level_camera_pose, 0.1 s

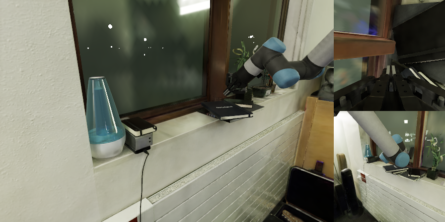R 291 200 935, -44 73 52, 57 68 -46, 1. Camera 288, -1 30 95, 100 2 0
R573550484456573552557568454001

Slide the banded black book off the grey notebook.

R586553490455571555545571446000
